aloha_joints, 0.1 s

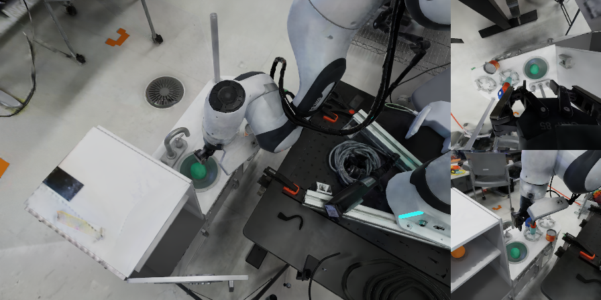R joints -7 39 18 -125 -57 164 74, 522 160 238, 14 -1 -99, 21 98 2, 63. Camera 296 435 1062, 22 -33 -92, -83 -56 0
[-0.120, 0.684, 0.316, -2.184, -0.993, 2.856, 1.290, 0.73]

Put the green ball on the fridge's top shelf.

[-0.051, 1.021, 0.279, -1.845, -0.979, 2.778, 1.231, 0.86]
